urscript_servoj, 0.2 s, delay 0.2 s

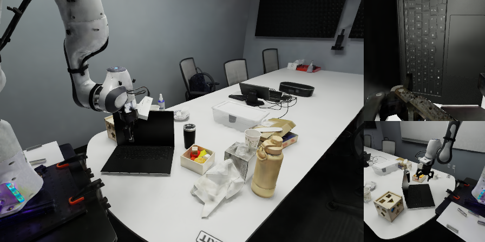R joints -21 24 22 -150 -31 184 -109, 448 111 175, 18 19 -97, -65 -72 -26, 88. Camera 128 -653 639, 56 70 -44, 77 -63 -1
servoj([-0.3581, 0.4255, 0.3845, -2.6201, -0.5346, 3.2032, -1.9108])
rq_move(1)

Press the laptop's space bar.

halt
